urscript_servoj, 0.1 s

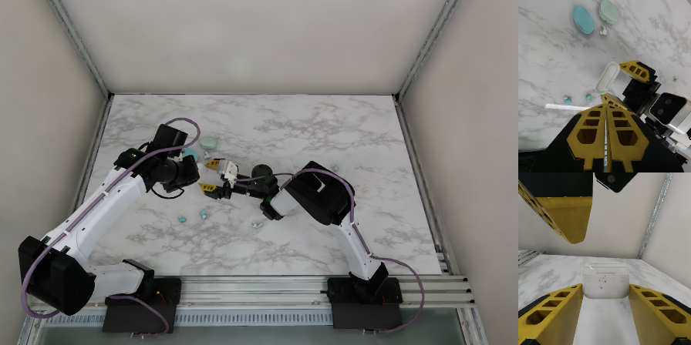R joints 48 131 58 76 -29 -8, 311 150 120, 24 97 5, 96 -24 16, 58. L joints -23 72 63 -53 2 -43, 274 174 178, 40 -23 -89, 24 -91 34, 0. Camera -164 1 956, 50 -1 -86, -1 -100 1
servoj([0.8396, 2.2894, 1.0083, 1.3350, -0.5114, -0.1451]) # right
rq_move(98) # right
servoj([-0.4067, 1.2631, 1.0914, -0.9201, 0.0325, -0.7486]) # left
rq_move(255) # left

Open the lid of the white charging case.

servoj([0.8530, 2.3284, 1.0056, 1.4109, -0.5254, -0.1592]) # right
rq_move(127) # right
servoj([-0.4632, 1.3189, 1.1733, -0.9745, -0.1011, -1.0544]) # left
rq_move(254) # left
